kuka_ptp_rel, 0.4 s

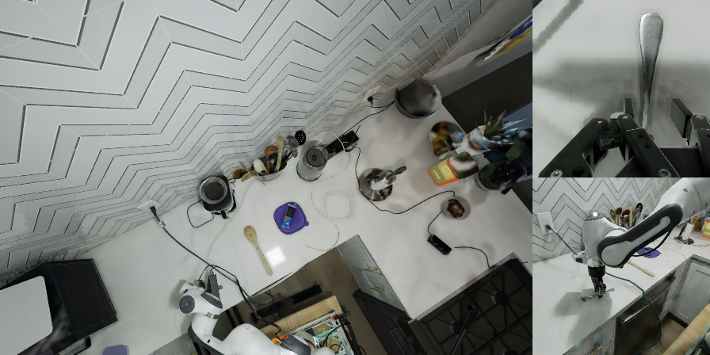R joints 10 17 30 -112 -9 128 -38, 472 377 20, -3 0 -100, -99 14 3, 43. Camera 580 -12 1516, 23 -9 -97, -37 -93 0

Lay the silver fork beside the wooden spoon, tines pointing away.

PTP_REL {A1 -0.02, A2 -0.12, A3 0.01, A4 -0.10, A5 0.21, A6 0.06, A7 -0.21}
GRIP(43.4)
